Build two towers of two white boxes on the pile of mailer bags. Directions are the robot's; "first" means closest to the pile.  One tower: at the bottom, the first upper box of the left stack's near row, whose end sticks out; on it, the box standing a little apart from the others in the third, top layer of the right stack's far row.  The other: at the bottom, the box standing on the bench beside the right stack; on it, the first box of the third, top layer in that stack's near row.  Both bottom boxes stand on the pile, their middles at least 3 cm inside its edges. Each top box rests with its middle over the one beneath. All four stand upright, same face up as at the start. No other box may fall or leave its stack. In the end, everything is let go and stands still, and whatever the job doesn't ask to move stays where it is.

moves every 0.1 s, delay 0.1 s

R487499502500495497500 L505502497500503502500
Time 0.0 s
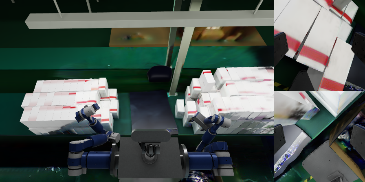C555 R610809379498596527570520431086e605797330 L412783401499584554582470548086e443781350

R473497504500490495500 L513505492499507504500
R456495507500485492500 L521509488499511507500
R444494509500481489500 L526511485499513510500e521512475
R442494519499479489500 L529513482498515511500e524512470
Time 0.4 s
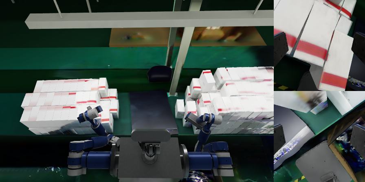C555 R597808381503596527582513444086e602796332 L417784398497584555590478538086e445784346

R445493528499479490500 L531514481498515511500
R457493542498481493500 L528513482498514510500
R468494552496483496500 L525512483498513509500
R481494559496487498500 L520509487499510507500e511508474
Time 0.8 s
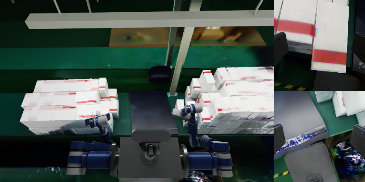C555 R576806395506597524595502470086e595788343 L428789391495584554598494519086e451790334

R489495562496490500500 L514507490499507505500e513504478
R494496563495491501500 L508504494499504502500
R495496563495491501500 L504502497
R507503555495493500500 L502501499
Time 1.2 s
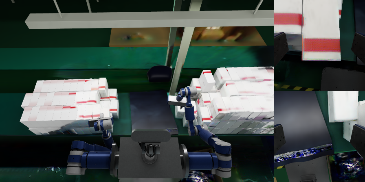C555 R572805421502598518599501485086e592775357 L432791388494584554599501510086e454792326

R517509547496494500500 L502501499e511496496
R531519533496497500500 L502501499e513495496
R541524523497498500500 L502501498
R537521513
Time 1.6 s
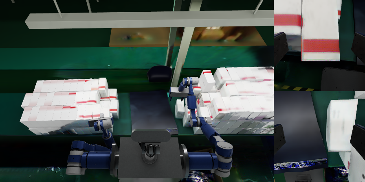C555 R581811439499599513600502492086e595763366 L433791388494583555599501510086e456791326

R528515507499500499500
R514507503
R504501501 Le508497497
Le507497497
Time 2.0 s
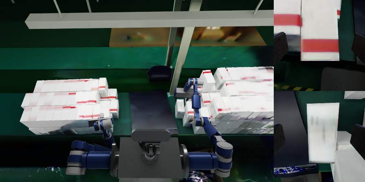C555 R591817441500599510600501492086e601763366 L433791388494584555600500510086e456791326

hold
hold
hold
hold
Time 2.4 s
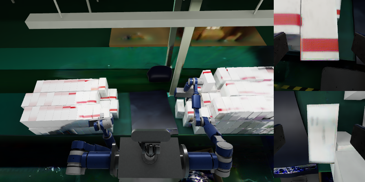C555 R591817441500599511600501492086e601763366 L433791388494584554600500510086e458790325

hold
hold
hold
R502511501 L500506497497499499500
R504522503 L500513494495499499500
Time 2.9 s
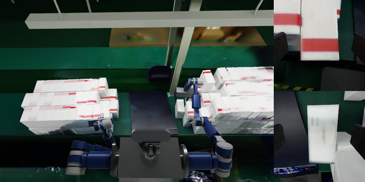C555 R591817442500599511600501492086e601763366 L433792388494584554599500510086e458790324

R505529503499501499500 L501518496496499499500
R505531504 L500521499
R503530503 L500522500
R501528501 L500522500
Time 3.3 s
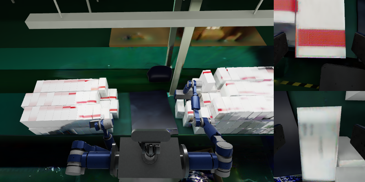C555 R593830444501599511600500491086e601765366 L433800387494586550599500511086e457793317

R500524500 L500520500
R500521500 L500516500
R500511500500500500460 L500508499500500500460
R500503500500500500460 L500503499500500500460
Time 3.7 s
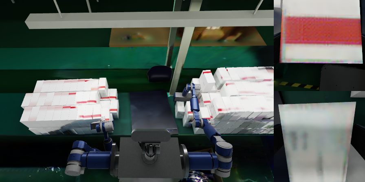C555 R593839443501599510600500491064e600766365 L433807387494587550599500511065e456795310

R500500500500500500460 L500501500500500500460e504498500
R500500500500500500460 L500500500500500500460e505497501
R500500500500500500460 L500500500500500500460
R499500500500500500460 L500500500500500500460
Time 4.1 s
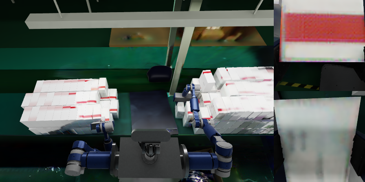C555 R593839443501599510600500491058e600766365 L433807387494586550599500511059e456795309

R499500507 L500496500
R497500514 L501492500
R494499516 L502489501
R491499514 L503487501
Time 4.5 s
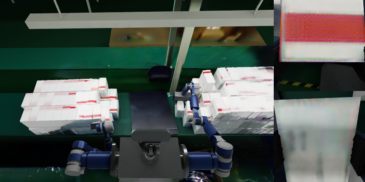C555 R592839447502600510600499492057e599760368 L433805387494587549599500511059e457794312

R488491509 L504485502
R484482505 L505485502
R482479499 L505486502
R480476499 L505488502
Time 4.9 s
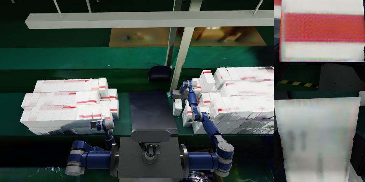C555 R587835449501600510600500491057e596754371 L435799387494587549599500511059e459792317

R488487499 L503493502
R496496500 L501498501
hold
hold
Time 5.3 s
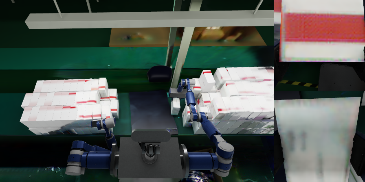C555 R582830449501600510600500492057e593754370 L436797387495587549599500511059e460790320

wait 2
R487498496500498500490 L507500504500506500490
R475497491501495500490 L513500508500513500490
R464496487501493501490 L522500514500521500490
R459496485500492500490 L528501518500526500490
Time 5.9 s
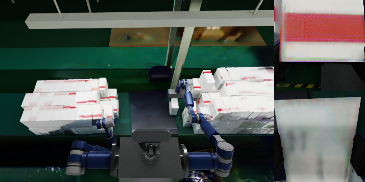C555 R574829446500599511600500497058e590757369 L441797390503587549600500493059e460790322

R462497486500492500490 L532501520500528500490
R467498488500493501490 L532502520500529500490
R477503491500496500490 L534504520500530500490
R485507494500497500490 L536505521500530499490
